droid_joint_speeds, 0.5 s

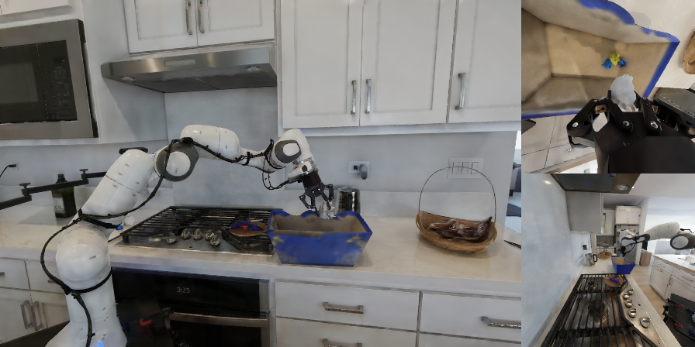R joints 1 36 -9 -66 -16 114 119, 779 -153 200, 18 -34 -92, 82 -46 34, 45. Camera 51 -812 519, 54 82 -17, 83 -55 -3

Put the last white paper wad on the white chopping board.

[0.05, -0.68, 0.17, -0.93, 0.04, 0.32, -0.45, 0.94]
